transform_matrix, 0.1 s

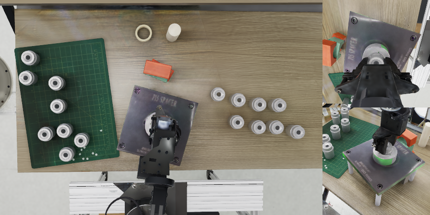R 233 -27 129, 1 0 -100, -100 1 -1, 29. Camera 311 2 866, -5 -5 -100, -1 -100 5
matrix: -0.009 -1.000 0.008 0.233 -1.000 0.009 -0.004 -0.027 0.004 -0.008 -1.000 0.129; gripper: 0.029

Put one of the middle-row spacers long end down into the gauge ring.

matrix: -0.009 -1.000 -0.003 0.233 -1.000 0.009 -0.006 -0.027 0.006 0.003 -1.000 0.128; gripper: 0.044
